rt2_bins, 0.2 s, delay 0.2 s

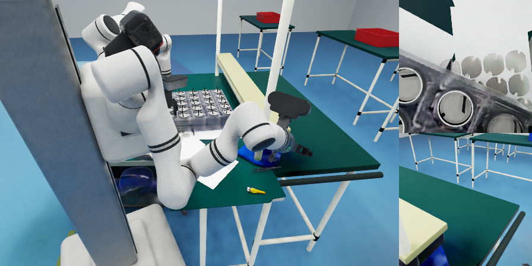R 426 -314 204, 77 24 -58, 30 -95 0, 62. L 206 240 90, 0 0 -100, -100 -9 0, 61. Camera -70 -654 629, 36 73 -58, 90 -44 0

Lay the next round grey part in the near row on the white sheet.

0 128 128 128 128 128 128 0 128 128 132 128 128 128 1
